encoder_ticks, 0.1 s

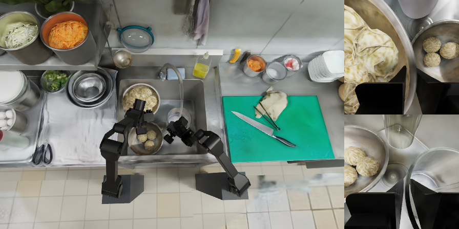R joints 41 152 66 38 -1 -11, 370 15 132, 50 45 -74, 75 -65 12, 8. L joints -16 125 65 -13 2 69, 400 193 231, 27 -11 -96, -96 -10 -26, 6. Camera 57 77 1403, 30 -6 -95, -2 -100 5
2514,3776,2802,2479,2041,1926,8,1868,3468,2789,1899,2065,2834,6

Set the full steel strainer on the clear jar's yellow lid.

2514,3803,2817,2494,2039,1924,0,1875,3491,2796,1919,2065,2839,0
